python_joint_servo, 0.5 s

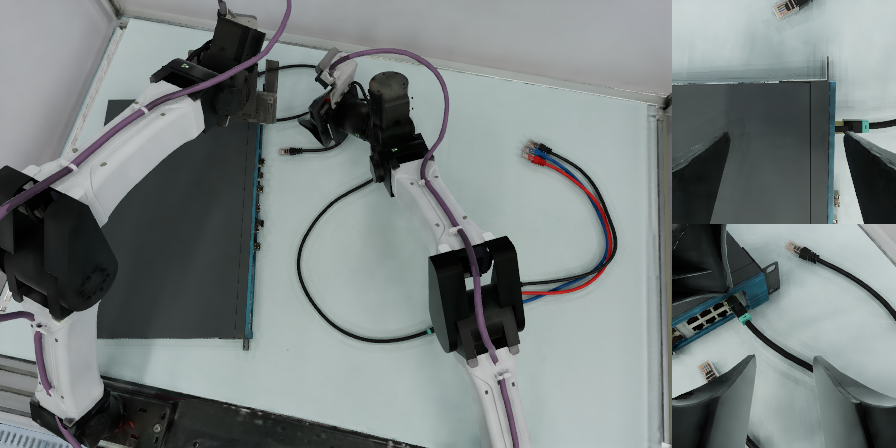R joints 27 157 127 13 -40 -9, 572 99 61, 37 90 -24, 92 -38 -3, 45. L joints -15 132 111 -36 -23 -14, 544 228 82, 59 25 -77, 18 -97 -18, 88. Camera 155 -39 752, 29 7 -95, 20 -98 -1
right.servo_j([0.466, 2.748, 2.217, 0.224, -0.696, -0.164])
right.gripper.move(0.045)
left.servo_j([-0.259, 2.308, 1.941, -0.620, -0.408, -0.247])
left.gripper.move(0.088)

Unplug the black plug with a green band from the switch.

right.servo_j([0.465, 2.739, 2.212, 0.236, -0.698, -0.163])
right.gripper.move(0.046)
left.servo_j([-0.258, 2.315, 1.947, -0.623, -0.408, -0.245])
